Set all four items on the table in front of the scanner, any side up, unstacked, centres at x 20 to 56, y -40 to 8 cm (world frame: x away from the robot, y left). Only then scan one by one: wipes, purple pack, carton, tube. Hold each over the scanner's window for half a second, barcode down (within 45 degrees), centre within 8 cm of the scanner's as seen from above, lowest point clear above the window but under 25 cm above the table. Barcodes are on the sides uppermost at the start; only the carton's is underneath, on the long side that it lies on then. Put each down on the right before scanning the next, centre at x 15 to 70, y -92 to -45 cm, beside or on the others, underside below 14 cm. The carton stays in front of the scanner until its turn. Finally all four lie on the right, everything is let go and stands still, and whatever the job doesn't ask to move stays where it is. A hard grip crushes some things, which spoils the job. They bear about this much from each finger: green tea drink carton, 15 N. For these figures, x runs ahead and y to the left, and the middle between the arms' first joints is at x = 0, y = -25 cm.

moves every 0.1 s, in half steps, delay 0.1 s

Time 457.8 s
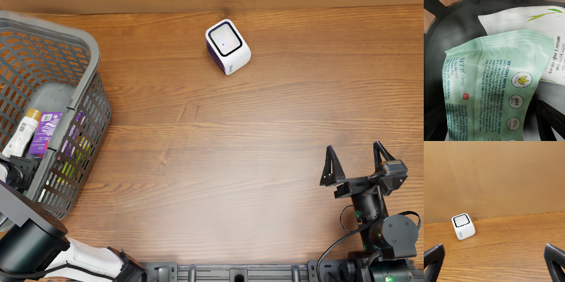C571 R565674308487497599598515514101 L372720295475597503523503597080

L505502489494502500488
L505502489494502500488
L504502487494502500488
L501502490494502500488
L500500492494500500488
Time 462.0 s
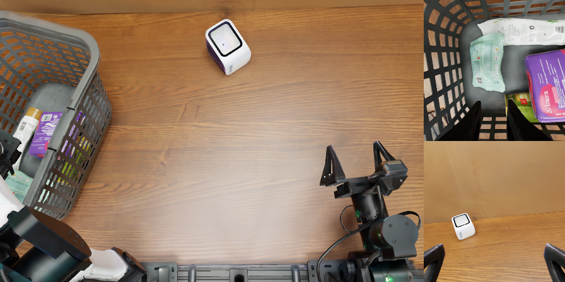C571 R565674308487497599598515514101 L382683299476597501536508593023

L499498501501498501504
L499498501501500501504
L499498501500500500504
L500500500500500500504
L499500499500500500504
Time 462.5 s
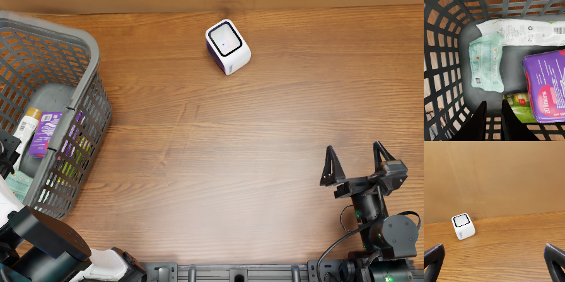C571 R565674308487497599598515514101 L382683299476597502535507593012

L500502497500500500504
L500502497500500500504
L500502497500500500504
L501502499499500499504
L501502499499500499504
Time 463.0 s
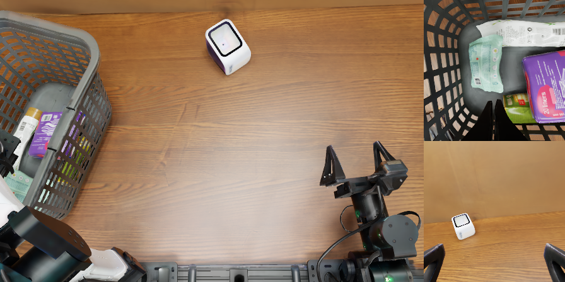C571 R565674308487497599598515514101 L382683299476597502535507593002

L501502499499500499504
L501502499499500499504
hold
L496512499496500496540
L493524499494498492540
L487540502488498486540
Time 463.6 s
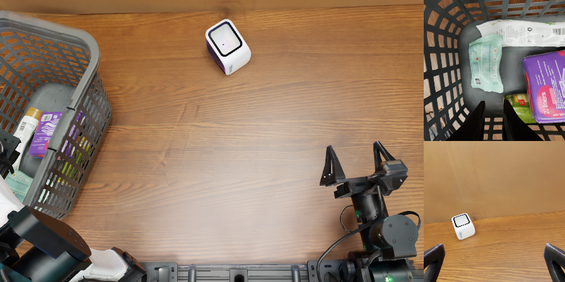C571 R565674308487497599598515514101 L382684299476597501536507593038

L485548505487498482540
L486534503490498488537
L484530499491498489517
L484524499493498490500
L483528498494498489500
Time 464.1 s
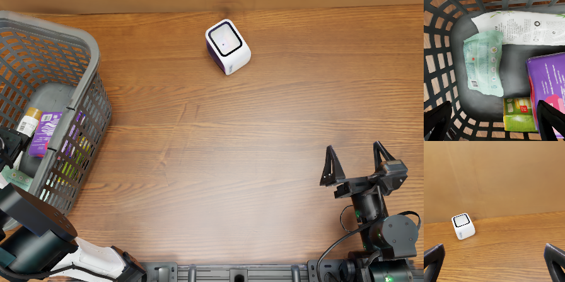C571 R565674308487497599598515514101 L380691301484599495536510593085

L489526497494498489500
L490520496494498492500
L490516499496500493500
L489518497494498492500
L490520496494498492500
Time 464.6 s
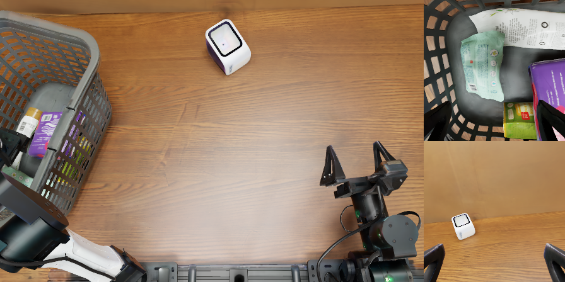C571 R565674308487497599598515514101 L379695301489599491535512593085

L490518496496500493500
L493514496497500494500
L493510496497500494500
L493508496
L493508496
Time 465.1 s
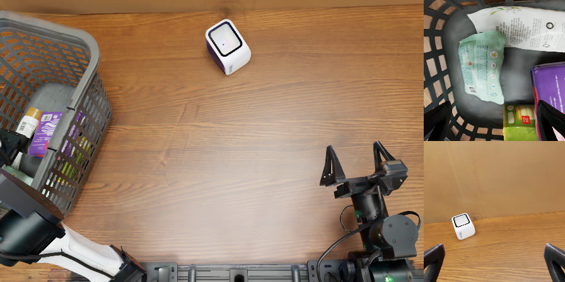C571 R565674308487497599598515514101 L378697302492599490534512593085

L494506495
L496506493
L496504493
L496506493
L496504496
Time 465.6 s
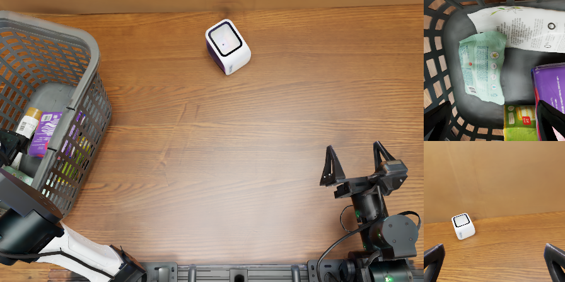C571 R565674308487497599598515514101 L378697301493599489534512593085

L497504497
L499500499
L500500500
hold
hold
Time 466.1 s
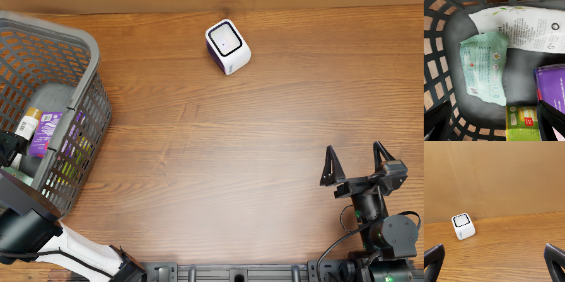C571 R565674308487497599598515514101 L377698301494599489535513593085

hold
L501520490500500506500
L502538477502502513500
L510560457502502516500
L513552449502504518500
L506524456500502517500
L505522463498502514500
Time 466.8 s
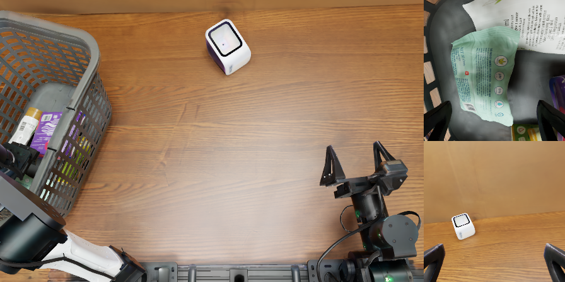C571 R565674308487497599598515514101 L378710297488599492535512593085

L499524472499502516500
L501524473498502514500
L501518476497502509500
L497512483499500507500
L495510487499500507500
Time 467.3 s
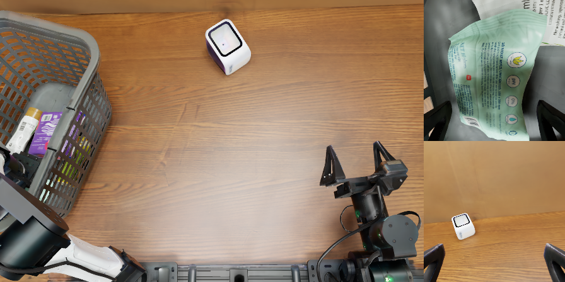C571 R565674308487497599598515514101 L378716294484598493536512593085

L500512489497500506500
L501514490503500503500
L503518491506500500500
L505516491507500498500
L510514495510500495500
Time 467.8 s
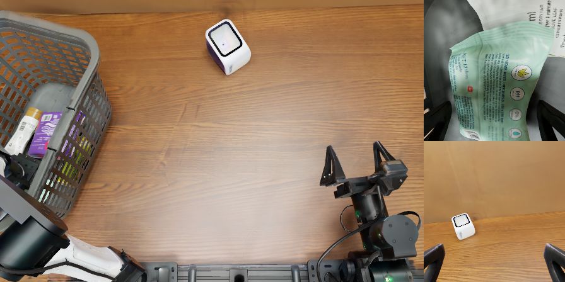C571 R565674308487497599598515514101 L376718294481598496535511593085

L511512500511502494500
L513508498510502495500
L513506498506502497500
L514504497
L513504495
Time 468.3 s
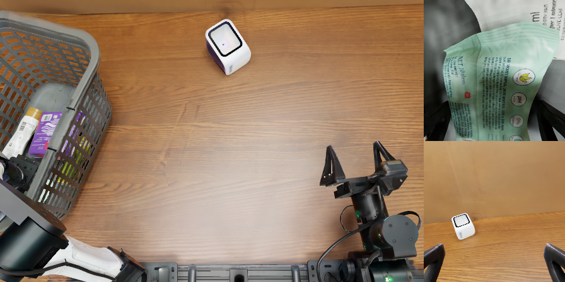C571 R565674308487497599598515514101 L376719295483599500535506593085

L513504495
L513504495
L513504495
L511504497
L508502497
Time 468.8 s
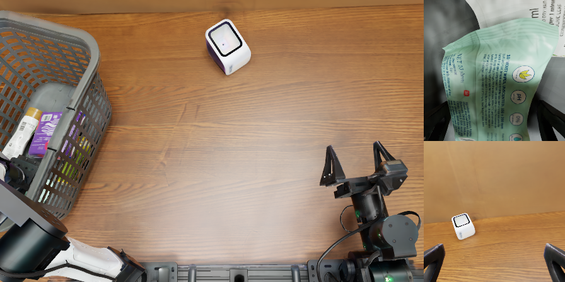C571 R565674308487497599598515514101 L377719295483599502535504593085

L506502497
L506502497
L503502497
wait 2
L501502499499500499493
L501502499499500499493
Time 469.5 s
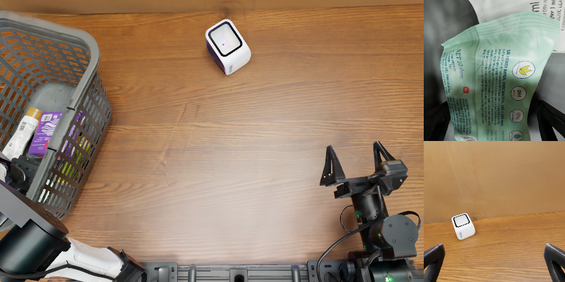C571 R565674308487497599598515514101 L377720295484599502535504593083

L499500499499500501486
L497500500499500501486
L497500497499500501486
L496500496499498501486
L497500497499498501486
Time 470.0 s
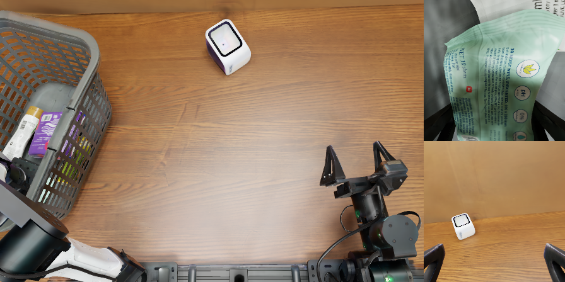C571 R565674308487497599598515514101 L378720295485599503536503593070

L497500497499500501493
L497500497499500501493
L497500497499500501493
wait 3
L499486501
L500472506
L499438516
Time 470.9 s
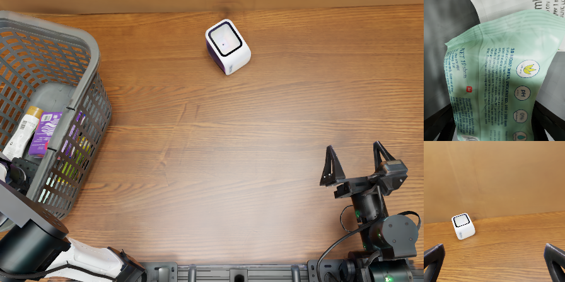C571 R565674308487497599598515514101 L378720294486599501536504593070

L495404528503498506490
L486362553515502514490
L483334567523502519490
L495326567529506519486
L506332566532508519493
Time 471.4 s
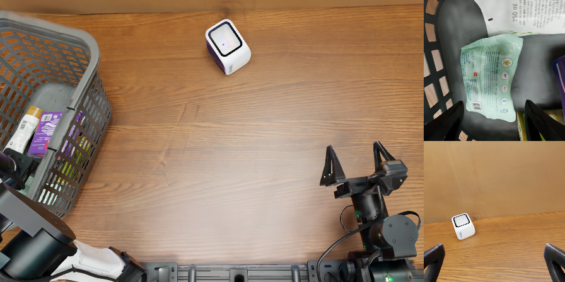C571 R565674308487497599598515514101 L381699296486599498540507592053

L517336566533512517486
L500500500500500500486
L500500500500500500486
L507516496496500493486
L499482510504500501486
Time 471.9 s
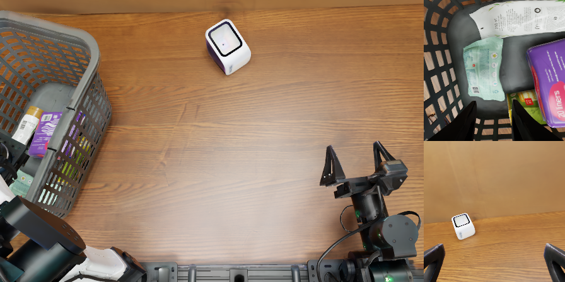C571 R565674308487498599598515514101 L384691298484599499543508590028

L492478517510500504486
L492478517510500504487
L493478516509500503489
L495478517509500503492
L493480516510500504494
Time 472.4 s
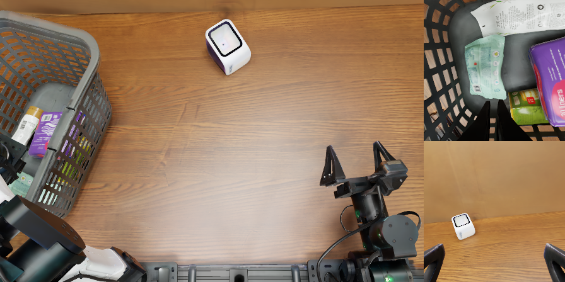C571 R565674308487498599598515514101 L383690298483599499543508590005

L496486513507500501500
L502490507
L502492507
L502498504
hold
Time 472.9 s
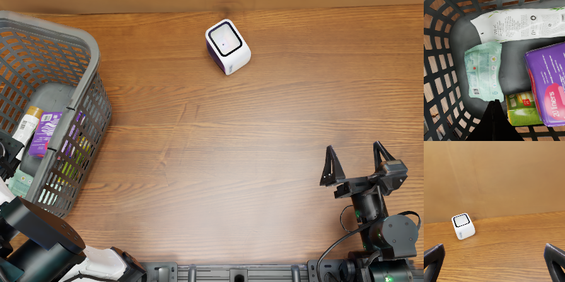C571 R565674308487498599598515514101 L382689299482598501543507590000

hold
hold
hold
L501508496499498499540
L503518491496496499540
L504532484491496497540
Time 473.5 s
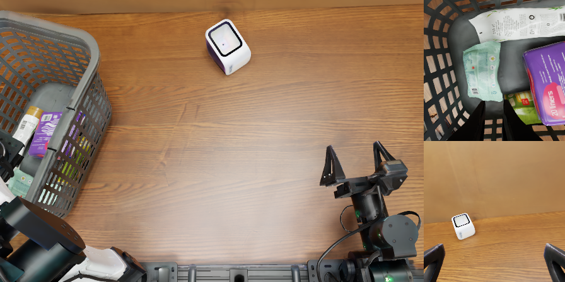C571 R565674308487498599598515514101 L382689300482598502543506590028

L506544479489494495540
L507542481490494496537
L505542483490494496518
L502544480487492496500
L504546479487492496500
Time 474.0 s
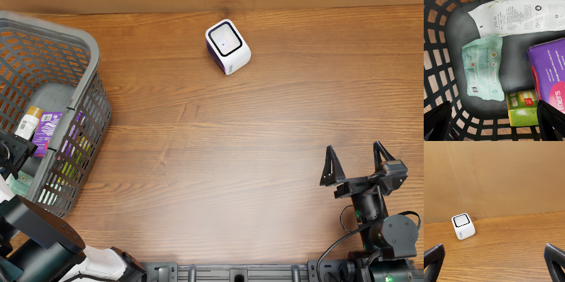C571 R565674308487498599598515514101 L384692298484599500543507590085

L501544479487494496500
L501544479487494496500
L499544480486494498500
L499546477486494498500
L499544477486494498500
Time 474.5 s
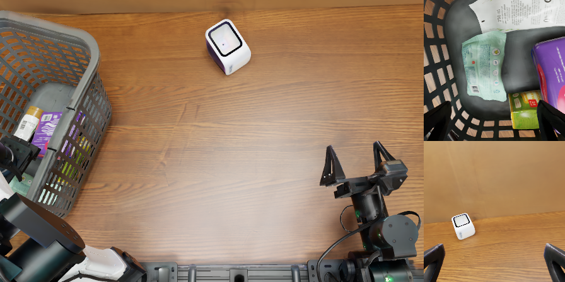C571 R565674308487498599598515514101 L384695297485599497542509591085

L499540480487494496500
L498538482487494496500
L498536482489494497500
L500532483489494497500
L500530483489494497500
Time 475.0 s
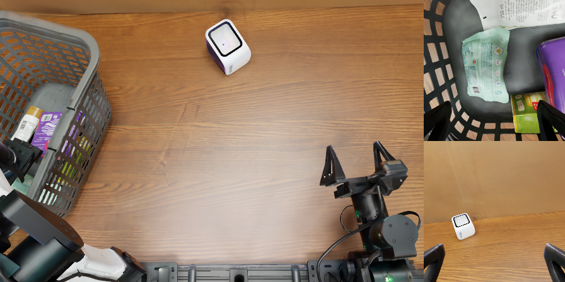C571 R565674308487498599598515514101 L384697296486599495541510591085

L500528483489494497500
L498528484489496497500
L498528484490496499500
L500524486491496497500
L498514490
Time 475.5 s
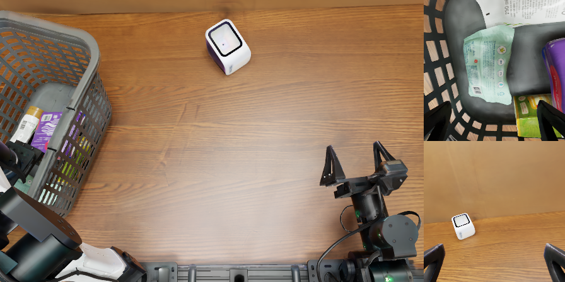C571 R565674308487498599598515514101 L385700295487599492540513591085

L497506494
L498502496
hold
hold
hold
